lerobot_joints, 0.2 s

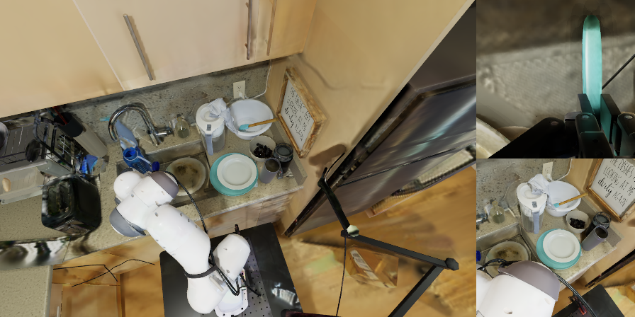R joints 38 47 -7 -110 2 155 38, 515 297 51, 0 -7 -100, 13 99 -7, 13. Camera -70 -39 1309, 49 -14 -86, -28 -96 0
{"j1.pos": 37.7, "j2.pos": 46.9, "j3.pos": -6.8, "j4.pos": -109.7, "j5.pos": 2.1, "j6.pos": 155.1, "j7.pos": 38.3, "grip.pos": 15}

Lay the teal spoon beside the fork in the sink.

{"j1.pos": 37.8, "j2.pos": 51.3, "j3.pos": -6.7, "j4.pos": -105.6, "j5.pos": 3.1, "j6.pos": 155.2, "j7.pos": 39.8, "grip.pos": 0}
